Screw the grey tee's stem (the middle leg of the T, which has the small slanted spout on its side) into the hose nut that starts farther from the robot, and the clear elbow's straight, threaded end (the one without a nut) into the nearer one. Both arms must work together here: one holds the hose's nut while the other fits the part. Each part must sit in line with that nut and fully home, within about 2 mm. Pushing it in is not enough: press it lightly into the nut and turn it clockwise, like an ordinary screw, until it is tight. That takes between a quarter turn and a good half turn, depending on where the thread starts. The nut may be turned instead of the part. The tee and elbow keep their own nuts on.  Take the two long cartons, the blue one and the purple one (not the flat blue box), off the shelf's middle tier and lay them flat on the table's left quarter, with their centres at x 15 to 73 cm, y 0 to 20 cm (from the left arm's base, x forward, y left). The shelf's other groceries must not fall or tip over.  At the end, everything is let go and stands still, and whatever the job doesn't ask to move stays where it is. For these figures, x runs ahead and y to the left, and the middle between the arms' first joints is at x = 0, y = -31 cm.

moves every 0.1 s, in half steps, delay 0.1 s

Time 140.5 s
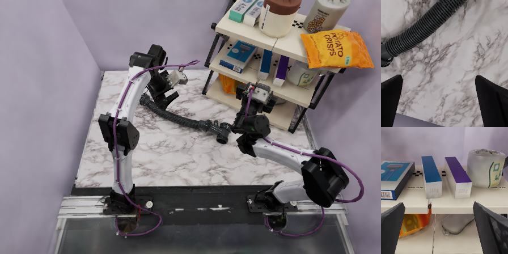C561 R567653377547475585587499451085 L468687387528594518543505410086

R500504503 L427412494519456492500
L440420490518464493500
L432420487519460492500
L429422484519456492500
L443434485518464493500
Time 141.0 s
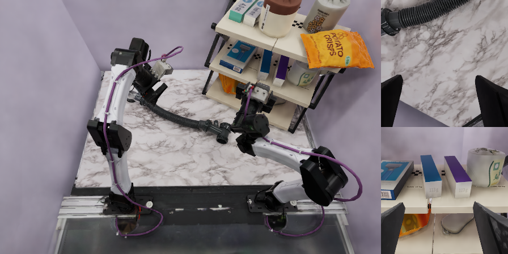C561 R567653378548476584587499450085 L456678386525592529563507423086

L435434482518460493500
L432438478516458491500
L445452484513466494500
L435448479515460493500
L433442476515458493500
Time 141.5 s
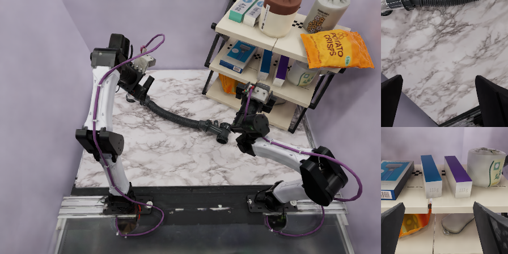C561 R567653378548476584587499450085 L445670384520590539580508441086

L425438466518450490500
L418432462521446490500
L423432455524444491500
L429434455525446492500
L450452471520460493500
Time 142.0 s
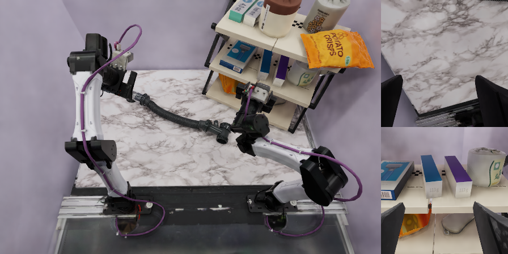C561 R567653378548476584587499450085 L432662376511587547594505468086

L455458480522464495500
L457464486520466496500
L454466486520466496500
L462462492523474499500
L468460496523478499500
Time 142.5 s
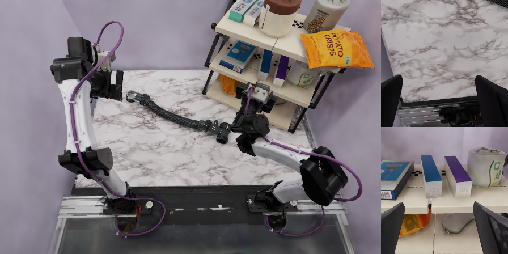C561 R567653378548476584587499450085 L424659370504586552599502490086

L472462498521482500500
L470466499521482500500
L470466499520482502500
L475464498521484503500
L479466500521488503500
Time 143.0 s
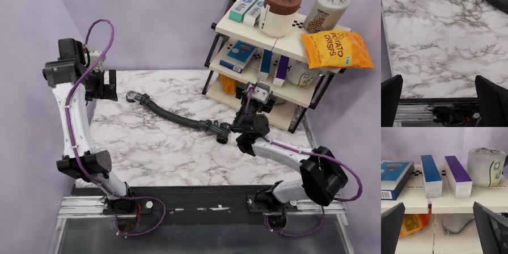C561 R567653378548476584587499450085 L420657368500584554600500500086

L479466500521488503500
L476468499521486503500
L476470502518488503500
L480472504518490503500
L484474509517494504500
